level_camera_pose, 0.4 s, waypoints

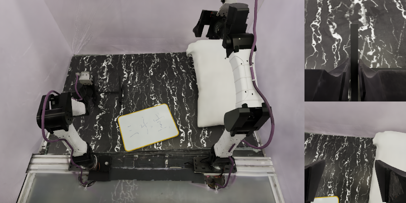R 218 507 671, -26 30 92, 96 21 20, 90. L -373 858 626, 2 30 95, 100 -2 -2, 12. Camera 926, -2 86 52, 100 3 0
R554627418474530592596521520090 L407715407502530595600498498012

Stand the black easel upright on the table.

L406715406501527596600499499000
